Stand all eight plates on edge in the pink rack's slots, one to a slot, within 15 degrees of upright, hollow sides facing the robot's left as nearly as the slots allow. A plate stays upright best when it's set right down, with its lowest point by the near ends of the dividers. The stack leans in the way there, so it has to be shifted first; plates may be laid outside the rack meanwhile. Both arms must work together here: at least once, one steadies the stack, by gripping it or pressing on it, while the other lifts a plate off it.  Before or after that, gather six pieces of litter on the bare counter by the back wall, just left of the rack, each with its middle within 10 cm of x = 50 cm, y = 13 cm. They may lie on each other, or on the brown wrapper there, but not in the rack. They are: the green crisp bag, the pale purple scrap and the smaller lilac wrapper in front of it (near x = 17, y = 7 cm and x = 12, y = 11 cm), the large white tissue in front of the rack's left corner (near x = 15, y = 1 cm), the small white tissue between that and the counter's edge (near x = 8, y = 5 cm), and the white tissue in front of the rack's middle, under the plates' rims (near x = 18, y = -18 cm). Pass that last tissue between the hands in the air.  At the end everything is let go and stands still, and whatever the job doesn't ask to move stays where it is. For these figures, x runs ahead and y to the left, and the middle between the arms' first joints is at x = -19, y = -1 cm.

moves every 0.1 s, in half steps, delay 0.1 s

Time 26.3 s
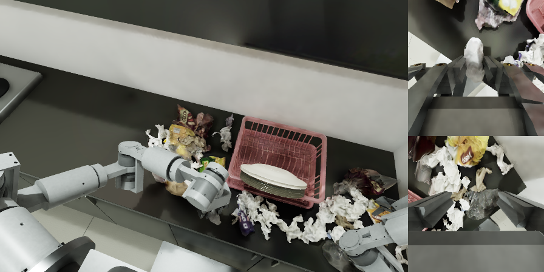C555 R646708303502600499544498410076e601676283 L506726321500600502594499534031e442664348

L427456609516522498500
L441464615516520498500
L458472619516520498500
L487484628516520500500
L515492632516520498500e468476526
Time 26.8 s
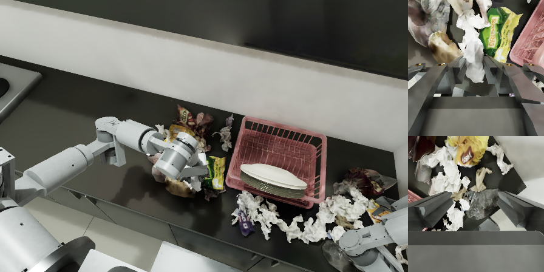C555 R646708303502600499544498410076e601676283 L492717351503599516599495512031e425656364

L531498634516520498500e479480517
L541502633514518498500
L543502636514518498500
L541500633514520498500
L543500634514520498500
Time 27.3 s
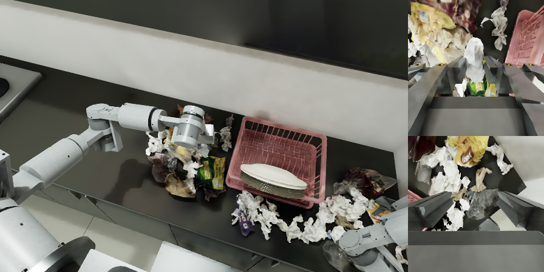C555 R646708303502600499544498410076e601676283 L502717387510595529599493491031e421648370

L543502634514518498500e514486502
L542506629514518498500e519492497
L543510623514518498500
L536528602510512497500
L529548581504506499500
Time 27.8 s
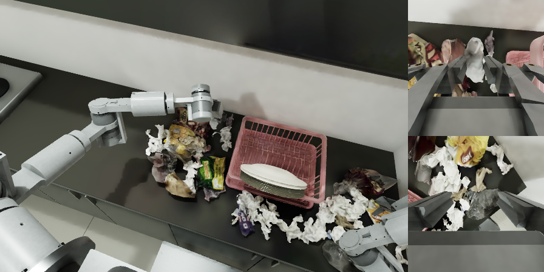C555 R646708303502600499544498410076e601676283 L513720423517590539596494472031e425644370

L524556554
L517560539
L513552520
L511540508
L506522501
